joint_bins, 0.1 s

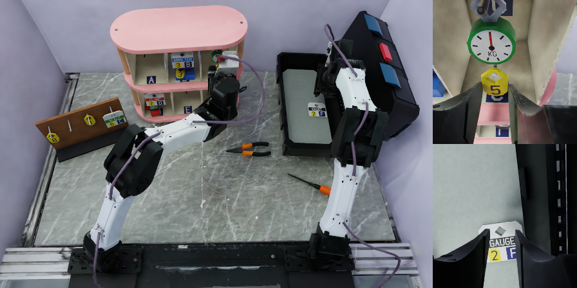R joints -9 131 118 -44 2 2, 549 -392 106, 55 -11 -83, -20 -98 0, 27. L joints -45 125 95 25 -50 0, 520 -20 238, 100 9 -1, 9 -100 -3, 27. Camera -185 13 961, 52 -3 -85, -2 -100 2

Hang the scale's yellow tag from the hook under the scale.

128 128 128 128 128 128 77 129 129 129 128 129 128 0
